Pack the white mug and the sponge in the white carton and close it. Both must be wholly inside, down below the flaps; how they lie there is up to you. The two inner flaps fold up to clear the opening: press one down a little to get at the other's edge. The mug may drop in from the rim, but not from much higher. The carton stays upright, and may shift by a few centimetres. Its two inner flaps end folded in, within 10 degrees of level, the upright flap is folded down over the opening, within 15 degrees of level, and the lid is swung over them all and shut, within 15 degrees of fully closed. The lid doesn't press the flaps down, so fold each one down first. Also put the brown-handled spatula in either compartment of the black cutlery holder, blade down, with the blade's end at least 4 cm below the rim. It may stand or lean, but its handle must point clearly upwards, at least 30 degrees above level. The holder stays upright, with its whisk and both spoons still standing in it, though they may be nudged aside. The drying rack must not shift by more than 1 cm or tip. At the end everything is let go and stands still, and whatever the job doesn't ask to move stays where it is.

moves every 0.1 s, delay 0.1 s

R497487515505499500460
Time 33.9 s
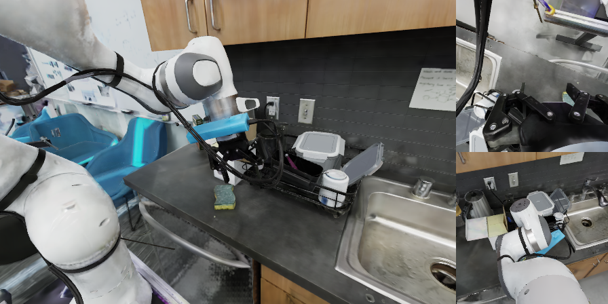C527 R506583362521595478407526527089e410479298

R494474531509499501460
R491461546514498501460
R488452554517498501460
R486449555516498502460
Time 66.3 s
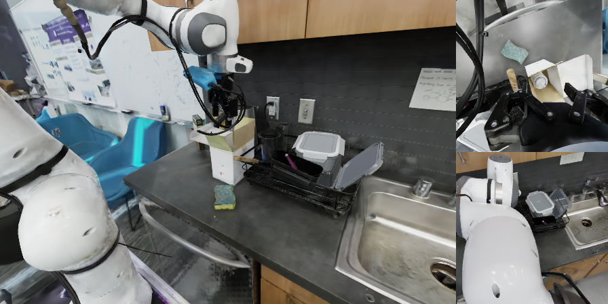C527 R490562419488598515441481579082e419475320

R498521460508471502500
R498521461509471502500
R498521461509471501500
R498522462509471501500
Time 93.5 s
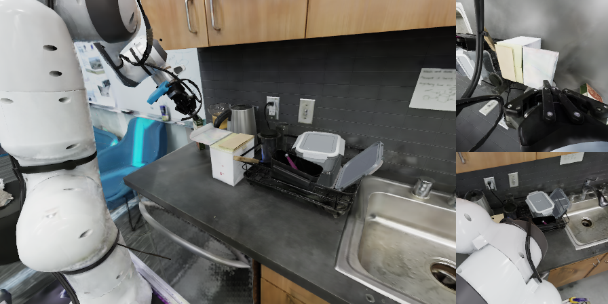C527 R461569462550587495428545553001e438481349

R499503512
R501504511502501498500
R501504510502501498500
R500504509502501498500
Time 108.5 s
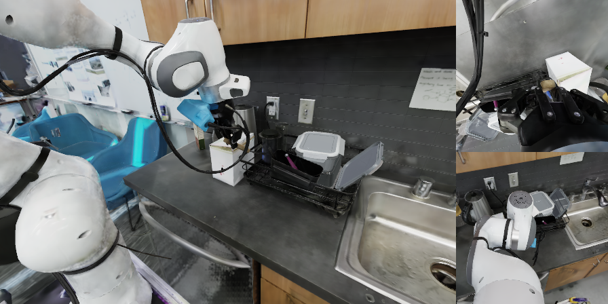C527 R498568400510596527446482582027e402479308

R513456506503514525490
R518458506501517524490
R523459505500520524490
R527459504499522523490
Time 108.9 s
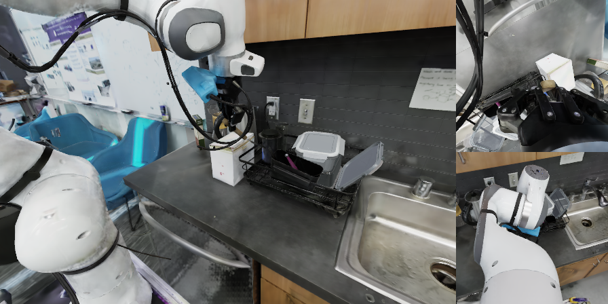C527 R498554400493595530461470587027e406478309

R529460504499523523490
R530460503499523523490
R531460503498524523490
R532460503498524523490
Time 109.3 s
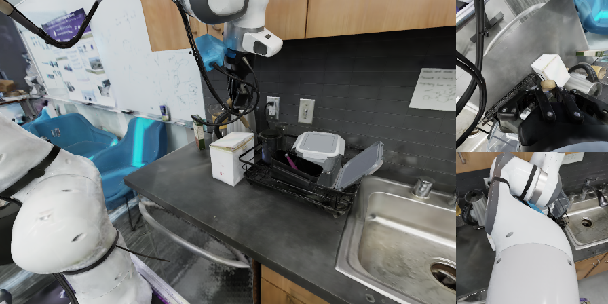C527 R502540400480593532485465592027e414476314

R532460503498524523490
R534463503497524523490
R536465502496525523490
R541473502494525521490
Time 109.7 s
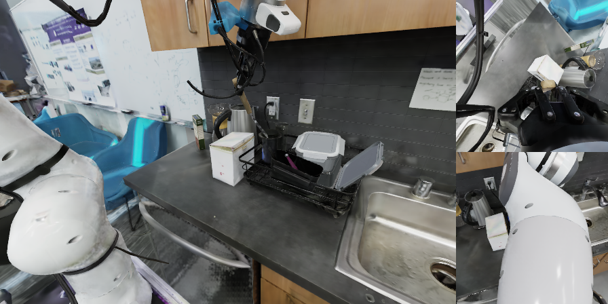C527 R506527399469588536511465593027e422475318

R544480502492526520490
R547488503490526519490
R547494503490524517490
R542498504492520514490
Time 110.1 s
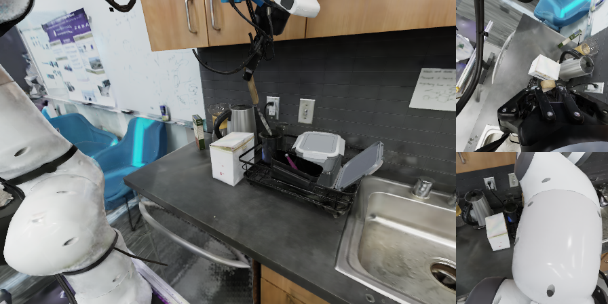C527 R514520398463585538535475590027e431475322

R539501503492518512490
R535501503493516511490
R532502502494515510490
R529502502494513509490
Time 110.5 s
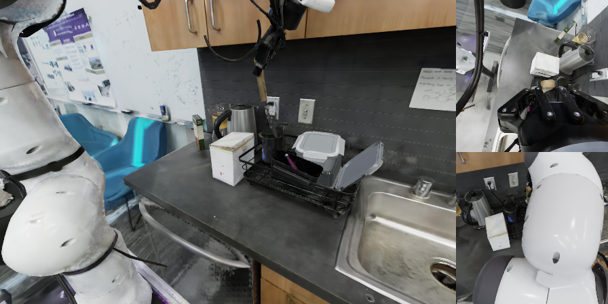C527 R520518399461584537547484587027e439476325

R528503502495513508490
R525505502496511507490
R525505502496511507490
R525506501495512508490
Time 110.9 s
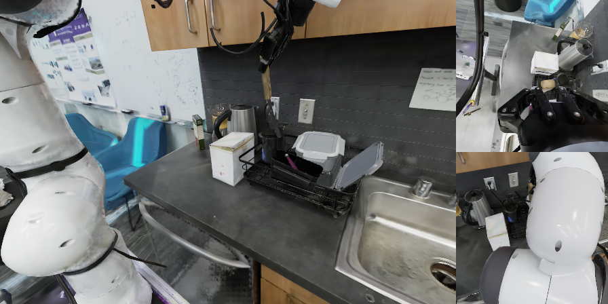C527 R523517399461584537554488584027e442476327

R524506501496511508490
R522507501497509506490
R520508501497507505490
R517509501498506504490
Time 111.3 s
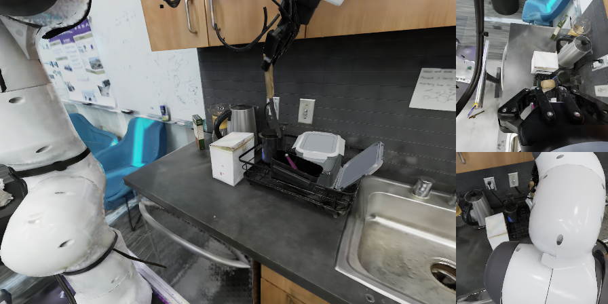C527 R525516398460584537557491581027e445477327

R516509502498506504490
R516509501498506504490
R516509501498506504490
R514508502499505503490
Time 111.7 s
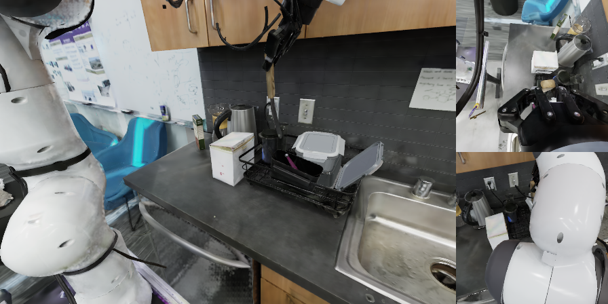C527 R526516398460583538560493580027e446477328

R510506502499503503490
R505503502
hold
R499498500
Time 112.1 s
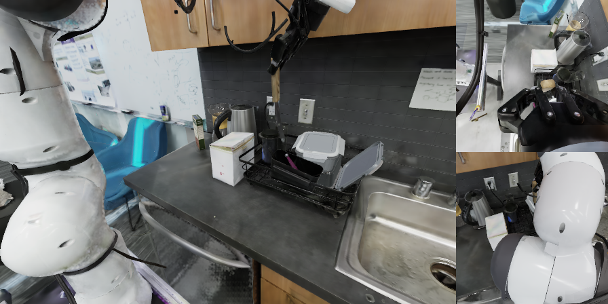C527 R529519399458583538562496578027e449478329

R497497499
R497498499
R497500499
R497500499
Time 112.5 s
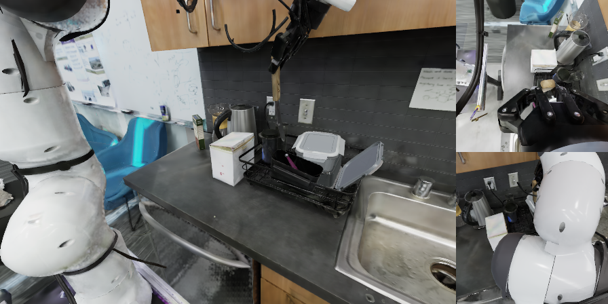C527 R529518399458583538562495578027e450478329

R497501499
R498501499
R498501499
R498501499
R498501499
R498502499
R498502500
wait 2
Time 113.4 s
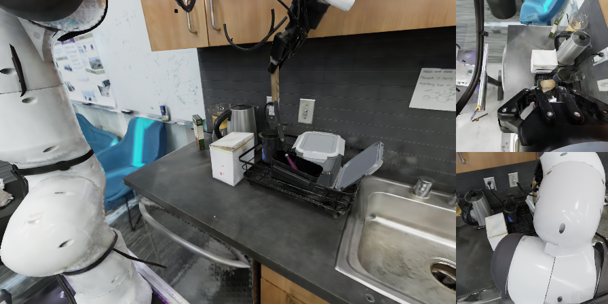C527 R528518399458582538562496578027e449478329

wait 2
R502500500
R502500500
R505511503499500498490
R507522506499500497490
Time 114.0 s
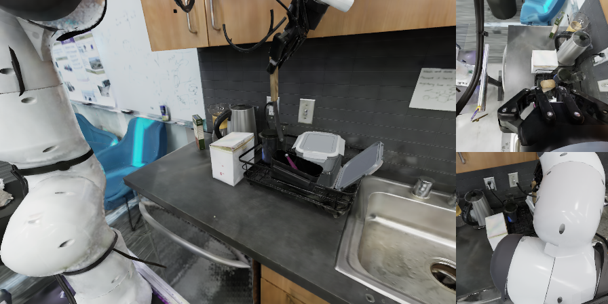C527 R528518399458582538562496578027e449478329

R507533507498500497490
R505539506497499496490
R503540504497499496490
R501539503497498495490
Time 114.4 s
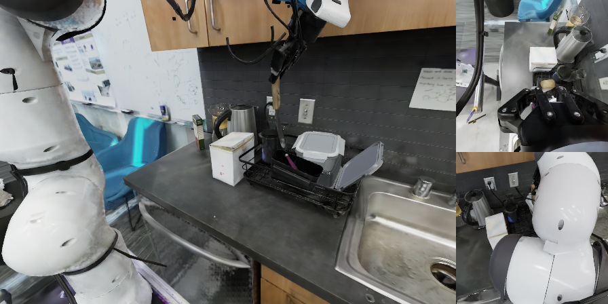C527 R530528402460584538564496577027e448478329

R500536501497498495490
R499533500497498495490
R499530499498498495490
R499528499498498494490
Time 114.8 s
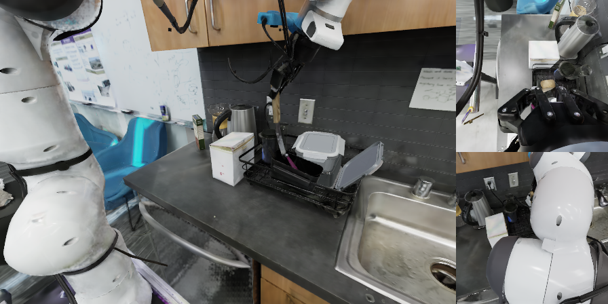C527 R530538403462585536564496577027e447478330

R499520498499498495490
R499518498498498495490
R500515498498498495490
R501514498498498495490
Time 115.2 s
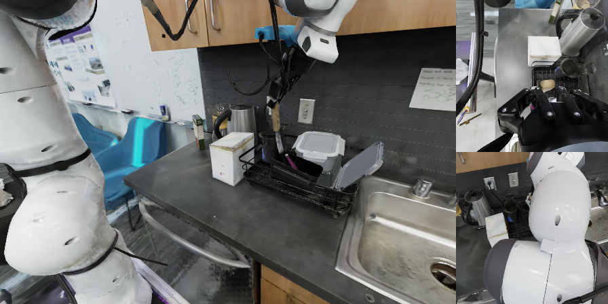C527 R530544404464586536564495577027e446477329

R501513498499497496490
R501512498499497496490
R502512498499497497490
R502511499498497497490
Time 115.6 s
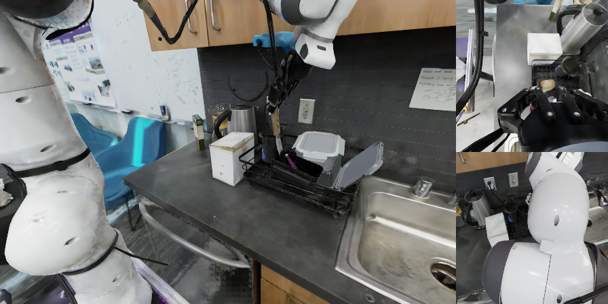C527 R530547404465587535564494577027e445477329

R502511499498497496490
R502510499498498496490
R502510499498498497490
R503509499498498497490
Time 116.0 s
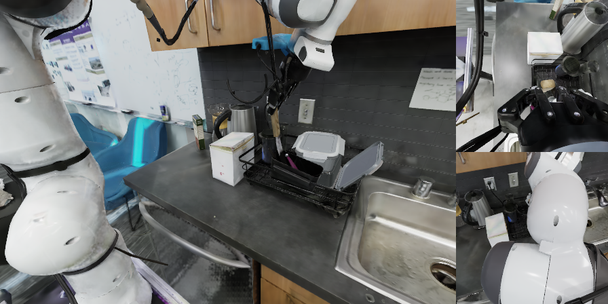C527 R530548404466587535564494577027e445477329

R503509499498498498535
R503509499498498498535
R503509499498498498535
R503507499499498498527
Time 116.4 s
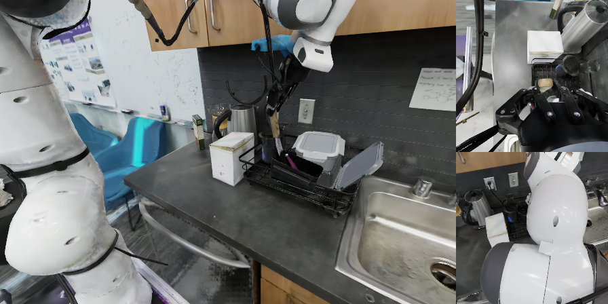C527 R530549404467588534564494577045e444477329

R503502499500498499518
R503499499500499499508
R503498499
R503498499
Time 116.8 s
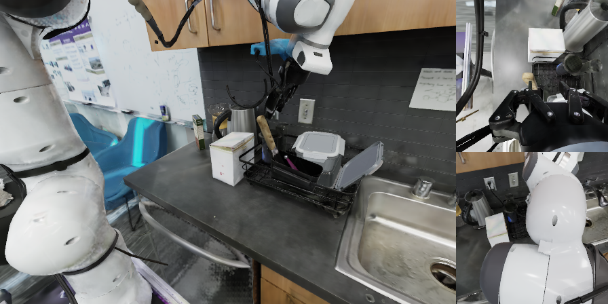C527 R530550404468589533562494578062e444477329

R502498500
R502498500
R501498501
R501498501
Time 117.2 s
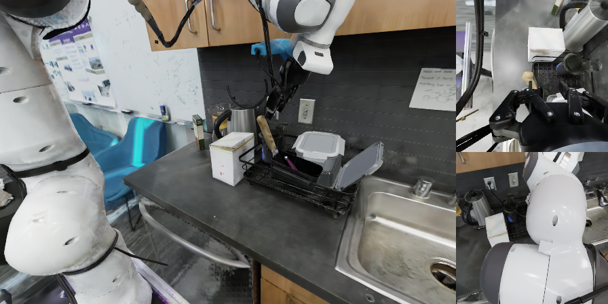C527 R530550403468589533562493578062e444477329

hold
hold
hold
hold
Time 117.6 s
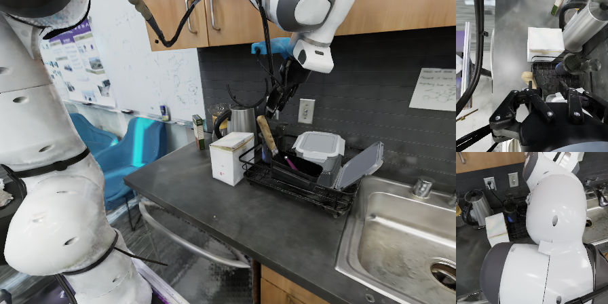C527 R531550404468589533562493578062e444477329

hold
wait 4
R503488496500500501527
R508477492500500501527
R512466487501500500525
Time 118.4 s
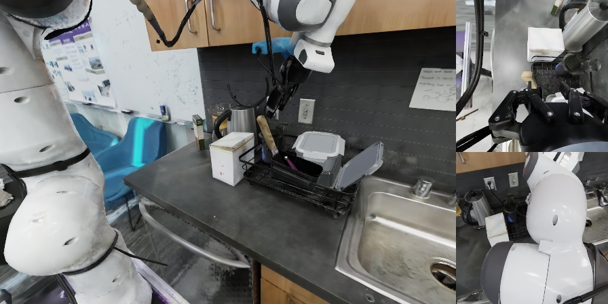C527 R531548403468589533562493578074e445477329

R515460484501501500515
R512466484501501500506
R509473487
R505486492
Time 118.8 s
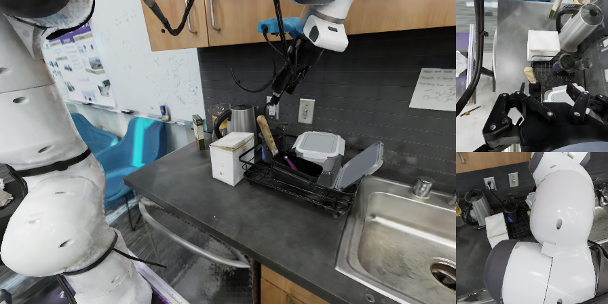C527 R535537398469588535563492577089e446477328

R502494497
hold
hold
hold
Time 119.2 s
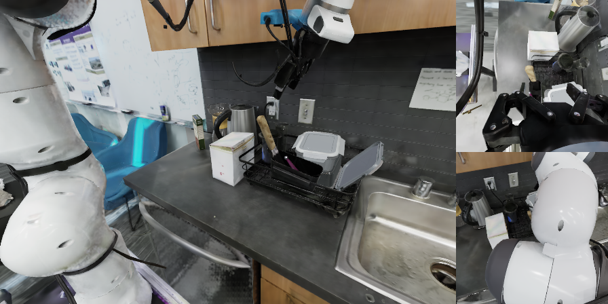C527 R535536398469588535563492577089e446477328

hold
hold
hold
hold
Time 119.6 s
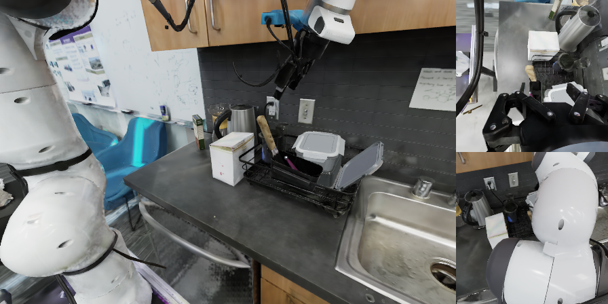C527 R535536397468588535563492577089e446477328

hold
hold
hold
hold
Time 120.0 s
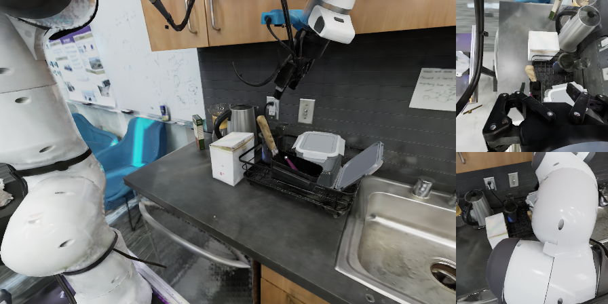C527 R535535398468588535563492578089e446477328

hold
hold
hold
hold
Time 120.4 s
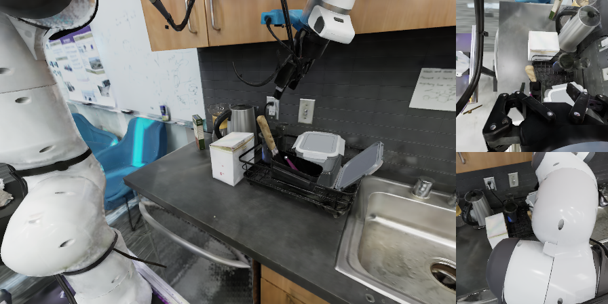C527 R535535398468588535563492578089e446477328

hold
hold
hold
hold
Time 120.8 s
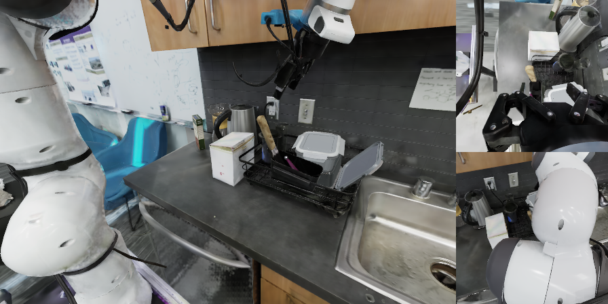C527 R535535398468588535563492578089e446477328

hold
hold
hold
hold
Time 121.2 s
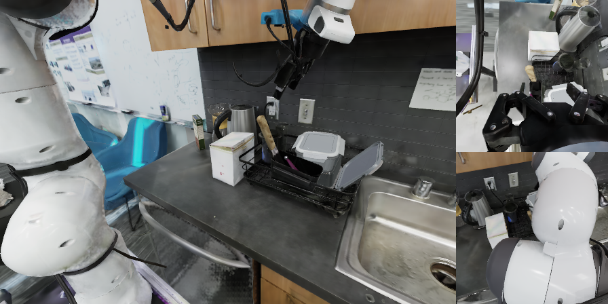C527 R535535398468588535563492578089e446477328

done
